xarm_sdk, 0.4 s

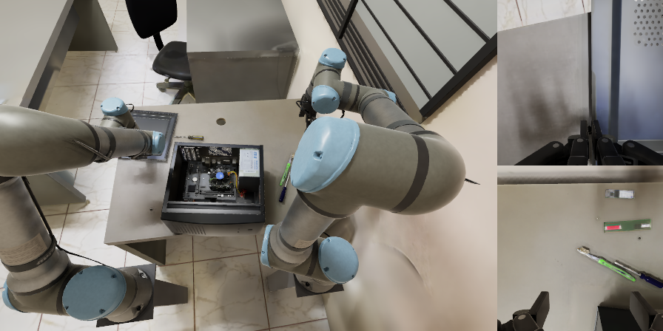R 518 -361 246, 0 0 -100, -100 0 0, 88. L 550 321 56, 1 0 -100, 98 -18 1, 7. Camera -59 -14 980, 48 -12 -87, -13 -99 6
right.set_servo_cartesian([518.5, -361.3, 245.8, 180.0, -0.3, -90.2])
right.set_gripper_position(850)
left.set_servo_cartesian([550.0, 321.3, 56.4, 179.6, -0.1, 79.9])
left.set_gripper_position(72)

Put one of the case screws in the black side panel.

right.set_servo_cartesian([518.4, -361.3, 245.8, 180.0, -0.3, -90.2])
left.set_servo_cartesian([633.0, 297.1, 50.4, 179.7, -0.1, 79.8])
left.set_gripper_position(0)
